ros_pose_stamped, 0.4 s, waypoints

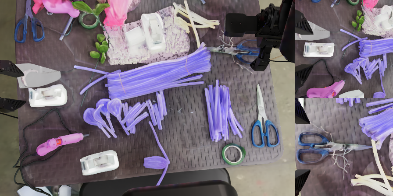R 454 -312 34, 0 0 -100, 99 -16 0, 93. L 383 321 135, 1 -42 -91, -100 -2 0, 65. Camera 155 23 1055, 18 -2 -98, -10 -99 0
right_pose: {position: {x: 0.4536, y: -0.3118, z: 0.0343}, orientation: {x: -0.762, y: -0.647, z: 0.003, w: 0.000}}
right_gripper: {position: 0.0933}
left_pose: {position: {x: 0.3830, y: 0.3209, z: 0.1347}, orientation: {x: 0.696, y: -0.685, z: 0.153, w: 0.151}}
left_gripper: {position: 0.0653}

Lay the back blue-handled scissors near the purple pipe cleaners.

right_pose: {position: {x: 0.4560, y: -0.3079, z: 0.0145}, orientation: {x: -0.759, y: -0.651, z: 0.002, w: 0.001}}
right_gripper: {position: 0.0941}
left_pose: {position: {x: 0.3832, y: 0.3211, z: 0.1353}, orientation: {x: 0.696, y: -0.685, z: 0.153, w: 0.150}}
left_gripper: {position: 0.0655}
